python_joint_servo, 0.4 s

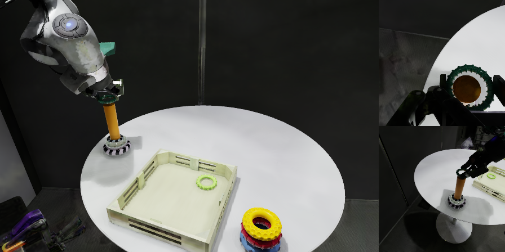R joints 34 8 -2 -133 89 166 76, 532 292 217, 40 51 -76, 79 -62 0, 62. Camera 175 -487 548, 61 63 -48, 72 -70 0
arm.servo_j([0.585, 0.135, -0.043, -2.326, 1.556, 2.894, 1.329])
arm.gripper.move(0.062)

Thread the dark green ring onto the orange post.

arm.servo_j([0.583, 0.235, -0.040, -2.275, 1.736, 2.889, 1.125])
arm.gripper.move(0.023)
